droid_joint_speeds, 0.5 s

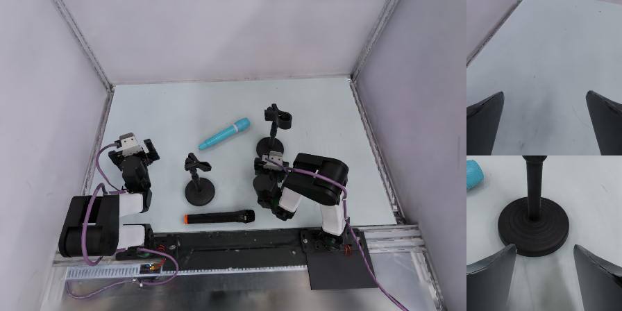R joints 59 111 21 74 72 12, 290 -138 57, 97 -24 -8, -24 -97 6, 63. L joints -1 75 8 59 -21 -3, 331 357 112, 94 33 -13, 34 -94 2, 86. Camera -181 15 937, 49 -1 -87, -4 -100 -1

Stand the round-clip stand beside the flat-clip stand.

[0.02, 0.09, 0.04, 0.12, 0.00, -0.08, 0.27, 0.00, 0.00, 0.00, 0.00, 0.00, 0.00, 0.00]
